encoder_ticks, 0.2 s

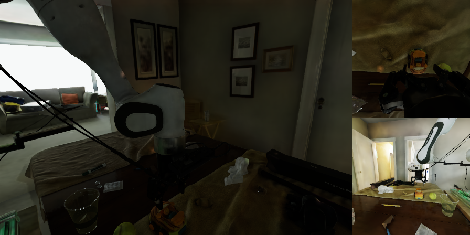R joints 26 14 -38 -144 17 154 -119, 447 -112 105, 0 0 -100, -100 -7 0, 89. Camera 167 -456 479, 65 72 -25, 74 -67 -2
2349,2205,1616,407,2246,3795,689,89

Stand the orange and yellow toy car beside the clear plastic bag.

2345,2209,1620,407,2252,3800,683,88
